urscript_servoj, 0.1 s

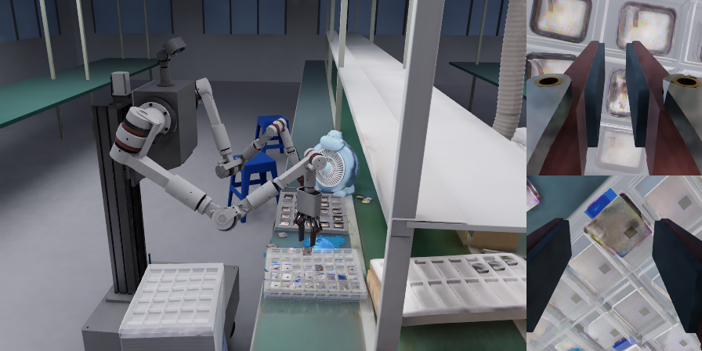R joints 151 -79 -114 -67 31 122 -31, 559 -262 72, -1 1 -100, 78 -62 -1, 43. L joints -109 -99 126 -111 11 118 -40, 536 231 78, 33 5 -94, 16 -99 0, 11. Camera 559 -1774 866, -10 93 -34, 99 10 0
servoj([2.6379, -1.3827, -1.9863, -1.1756, 0.5483, 2.1282, -0.5367]) # right
rq_move(115) # right
servoj([-1.9095, -1.7265, 2.2070, -1.9409, 0.1927, 2.0535, -0.7040]) # left
rq_move(218) # left

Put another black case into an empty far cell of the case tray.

servoj([2.6647, -1.3548, -2.0597, -1.1735, 0.6317, 2.1123, -0.8445]) # right
rq_move(116) # right
servoj([-1.8321, -1.7462, 2.3885, -2.0158, 0.2999, 2.1040, -0.8654]) # left
rq_move(222) # left
